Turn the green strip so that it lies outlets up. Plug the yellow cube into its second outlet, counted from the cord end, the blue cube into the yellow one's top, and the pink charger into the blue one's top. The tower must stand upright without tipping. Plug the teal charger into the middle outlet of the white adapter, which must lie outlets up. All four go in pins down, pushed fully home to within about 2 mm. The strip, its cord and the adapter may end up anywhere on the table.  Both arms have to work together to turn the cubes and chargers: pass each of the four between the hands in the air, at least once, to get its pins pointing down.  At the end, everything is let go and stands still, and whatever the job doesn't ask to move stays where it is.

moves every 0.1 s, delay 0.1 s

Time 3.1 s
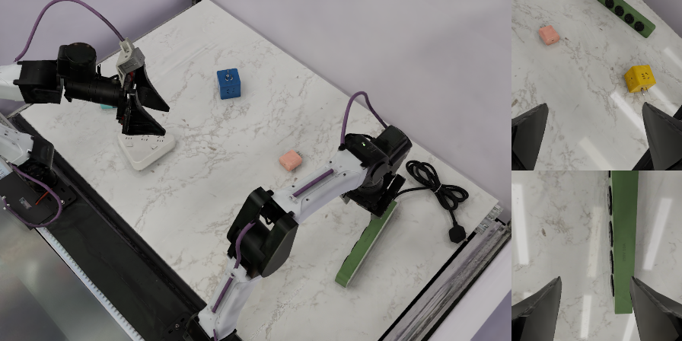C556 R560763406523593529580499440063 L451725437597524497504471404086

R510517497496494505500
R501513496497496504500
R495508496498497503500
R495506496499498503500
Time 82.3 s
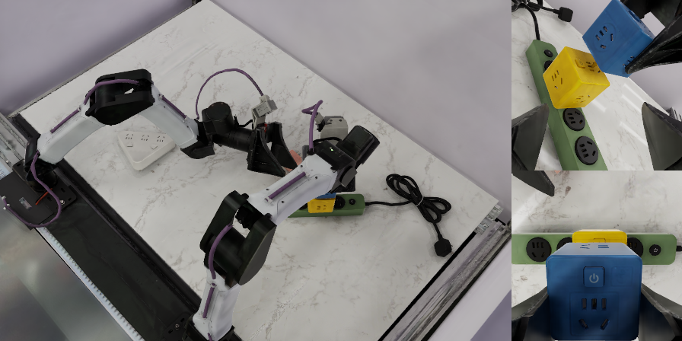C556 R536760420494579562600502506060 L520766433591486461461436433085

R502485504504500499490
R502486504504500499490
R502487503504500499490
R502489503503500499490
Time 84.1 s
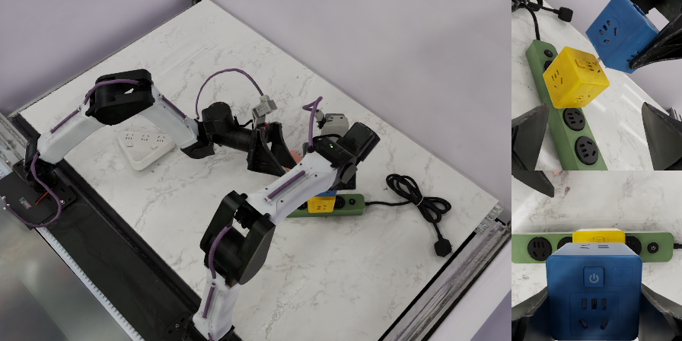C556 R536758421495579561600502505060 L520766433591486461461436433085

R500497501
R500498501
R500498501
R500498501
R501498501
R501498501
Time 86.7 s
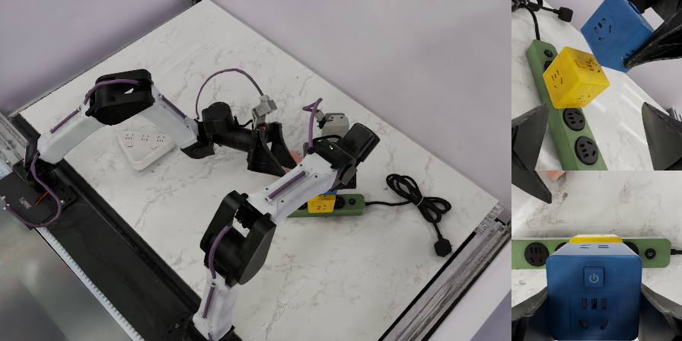C556 R537759422496578563600501505060 L520766433591486461461436433085

R498509496
R498509496
R498507496
R499504497
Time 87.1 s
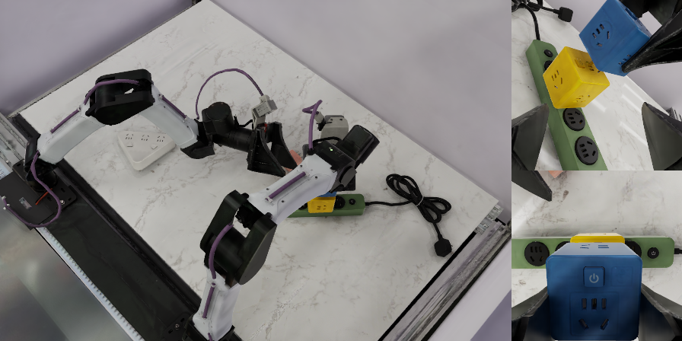C556 R536760421495578562600502505060 L520766433591486461461436433085

R500503498
R500503498
R500503498
R500503498
R500503498
R500503498
R499503498
R499503498
R500503498
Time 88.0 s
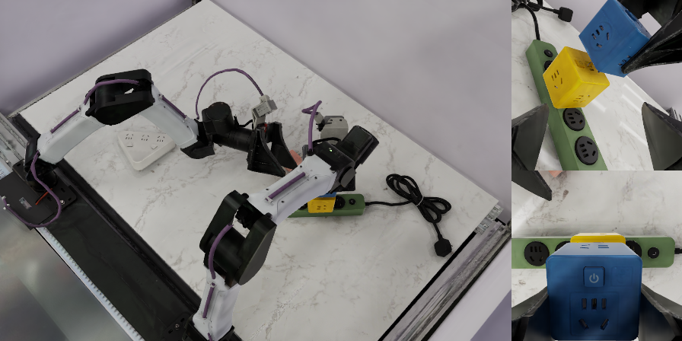C556 R536760421496578562600502505060 L520766433591486461461436433085

R500503498
R500503498
R499502498
R499500499
R499497499
R499492500500500500490
R500488501501500500490
R500485502502500499490
R501483503
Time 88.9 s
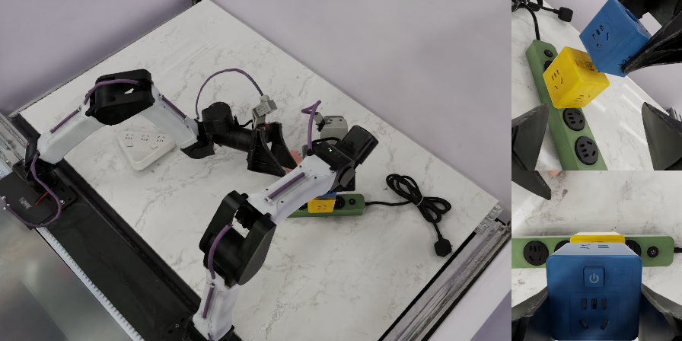C556 R537760421496578562600501505060 L520766433591486461461436433085

R501483504503499499490
R501483504503499499490
R501484505504499499490
R502484506504499499490
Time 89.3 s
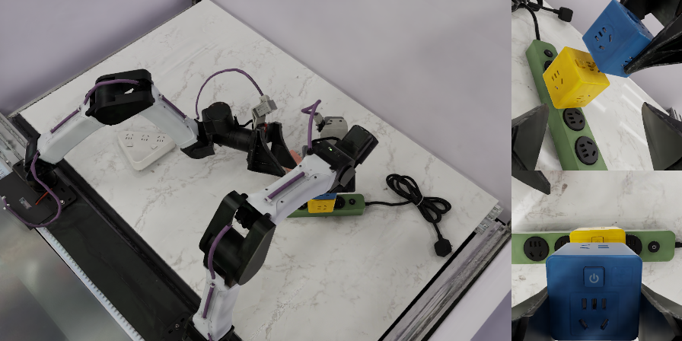C556 R536760420496580560600501504060 L520766433591486461461436433085

R502485505504499499490
R502485504504499500490
R503488504504499500490
R503490503504499500490
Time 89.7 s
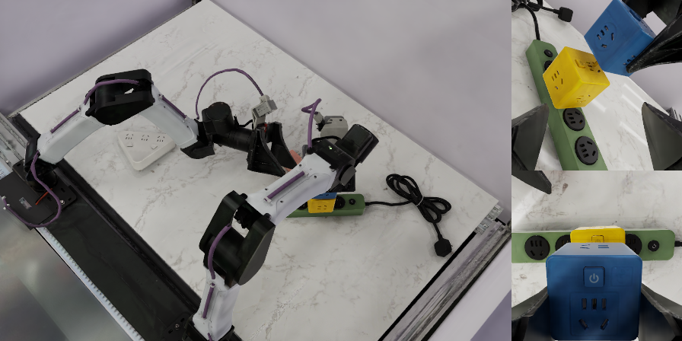C556 R536760420496580560600502504060 L520766433591486461461436433085

R503490503504499500490
R503490503504499500490
R503491503504499500490
R504491503504499500490
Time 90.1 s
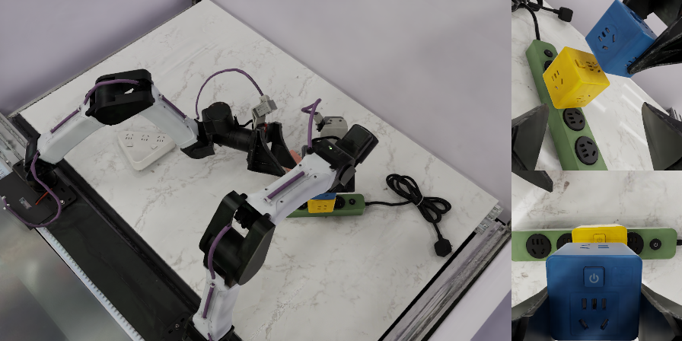C556 R536760419496580559600502504060 L520766433591486461461436433085

R504490504504499500490
R504491504504499500490
R504490504504499500490
R504490505505499500490
R504491505504499500490
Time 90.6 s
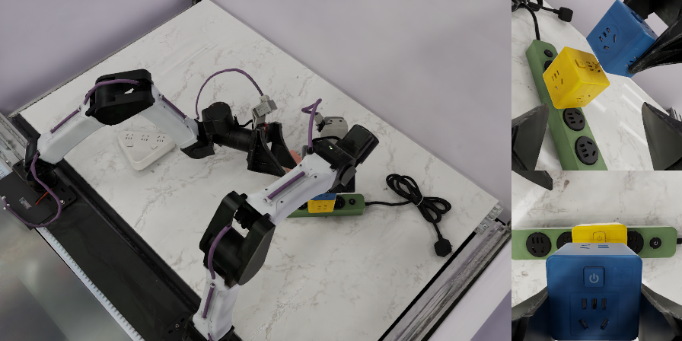C556 R536759419496580559600502504060 L520766433591486461461436433085

R501495504504499501490
R499497504
R498500503
R499500502
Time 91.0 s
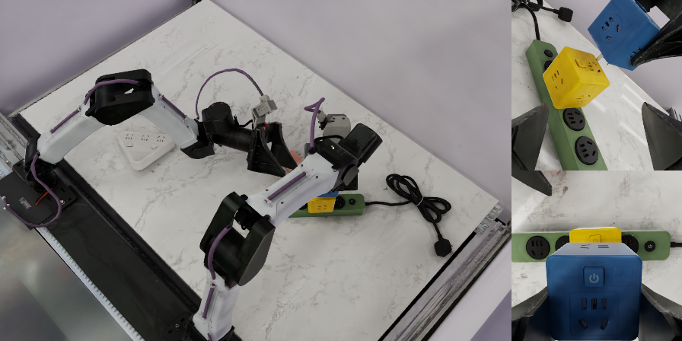C556 R537757420495578562600502505060 L520766433591486461461436433085

hold
hold
hold
hold
hold
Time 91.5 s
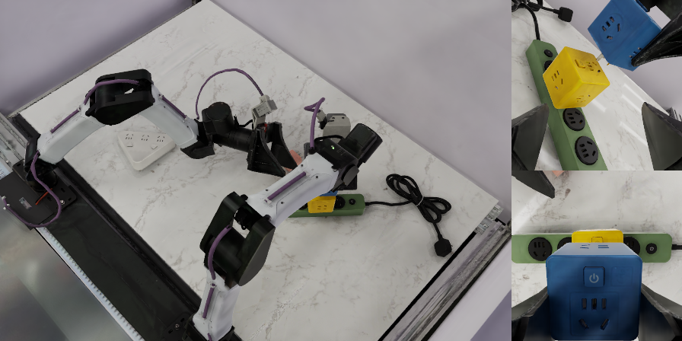C556 R537757420495578563600503505060 L520766433591486461461436433085

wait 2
R500502499
R500502499
R499502499
R499502500
R498503500
R498503501500499500490
R497504501
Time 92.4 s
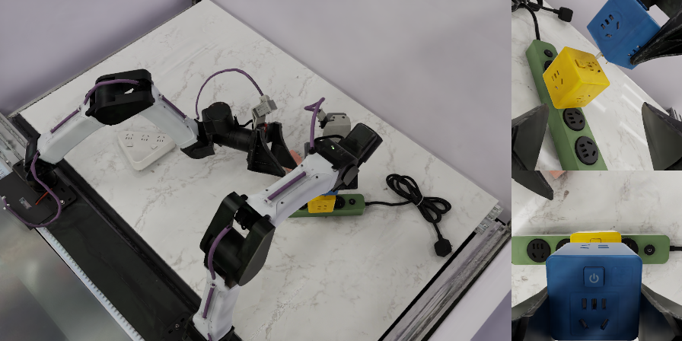C556 R537757421495578563600502505060 L520766433591486461461436433085

R497504502
R497504502500498500490
R497504502
R498505502
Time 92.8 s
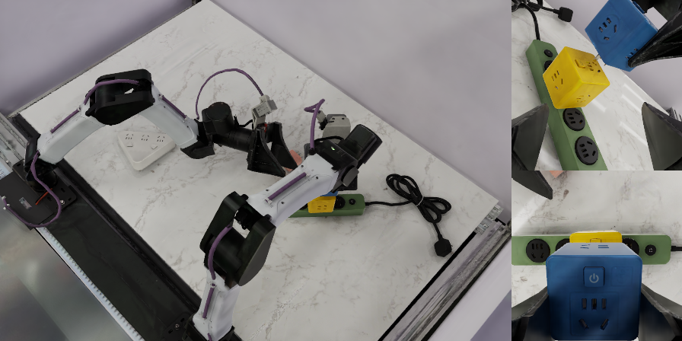C556 R537758421495578563600502505060 L520766433591486461461436433085

R498507502
R497508501
R497508501
R497508501
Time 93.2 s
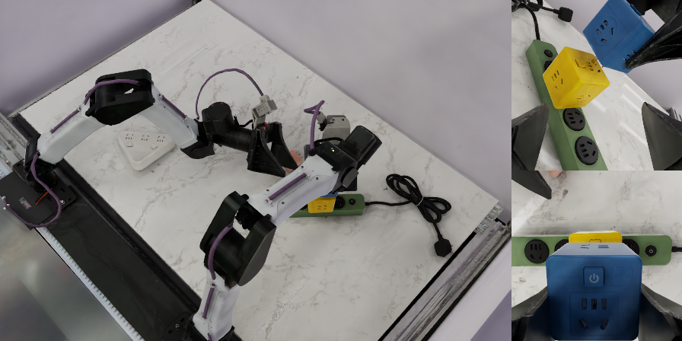C556 R537759421495578563600502505060 L520766433591486461461436433085

R498506501
R498505502
R498504502
R498503501
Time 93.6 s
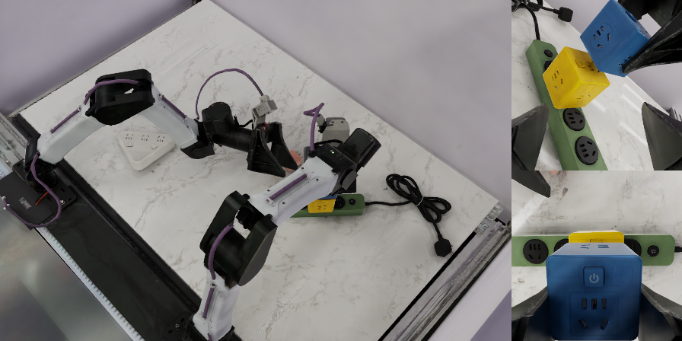C556 R537761421495578563600502505060 L520766433591486461461436433085

R497502501
R498502501
R498502501
R498501501
R498501501
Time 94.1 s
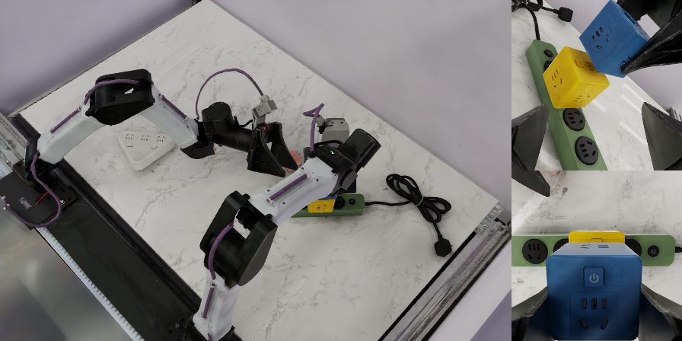C556 R537761420495578563600502506060 L520766433591486461461436433085

R498501501
R498501501
R498500501
R498500501
R498500501
R498500501
R498500501
R498498500
R498496498499500501490
R499492498
R501488497500500500490
R502485498
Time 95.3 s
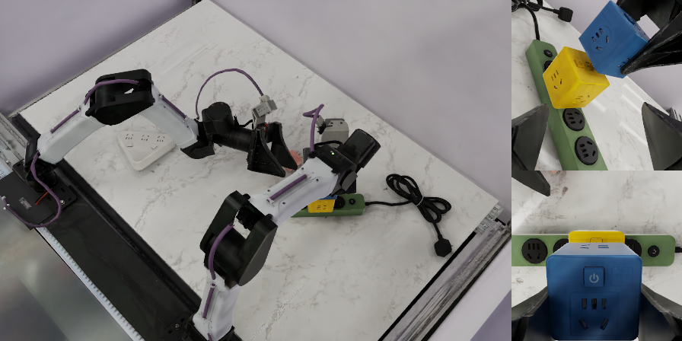C556 R537761420495578563600502506060 L520766433591486461461436433085

R504483498501500499490
R504485498
R504489497
R504491497
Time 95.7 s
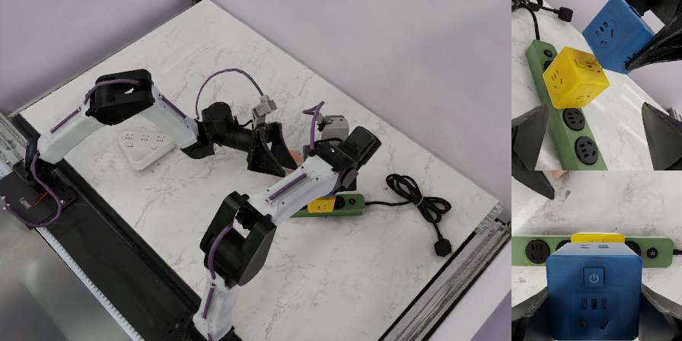C556 R536759421494577564600502507060 L520766433591486461461436433085

R504492497499502499490
R503492498
R502492498
R502493499499502500490
R500495500
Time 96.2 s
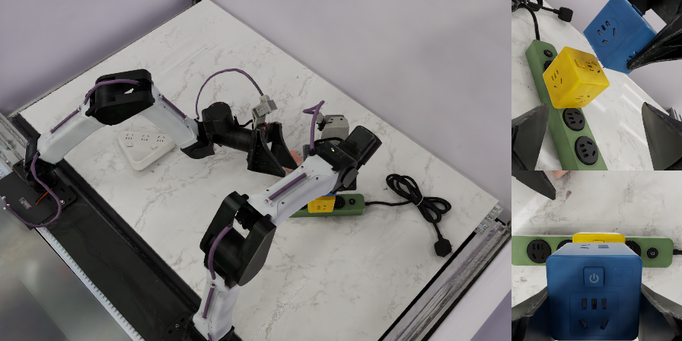C556 R536759421494577563600502507060 L520766433591486461461436433085

R500495500
R499496501
R499496501
R500496501498502500490
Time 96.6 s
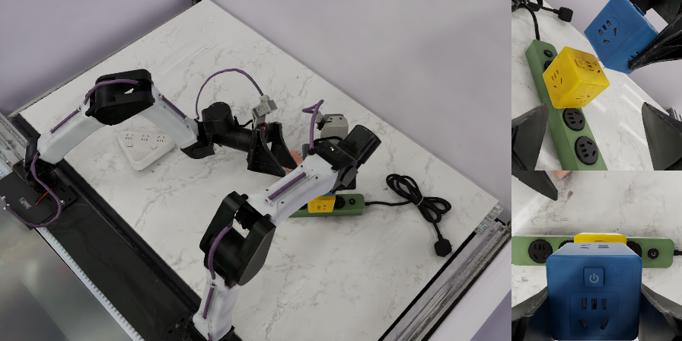C556 R536758421493577563600502508060 L520766433591486461461436433085

R501496500498503500490
R502496500498503500490
R502498499498503500490
R503499498498503501490
